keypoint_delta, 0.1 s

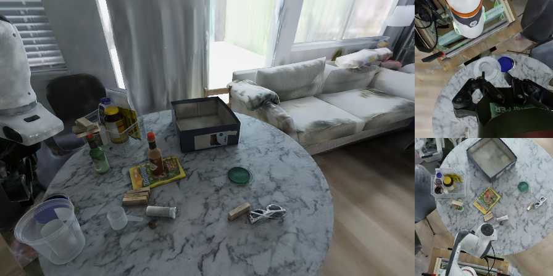R -382 347 292, -23 97 -7, -45 -4 89, 60. Camera 567, 0 57 82, 100 0 0

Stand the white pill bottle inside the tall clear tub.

R504499497499497495506504488
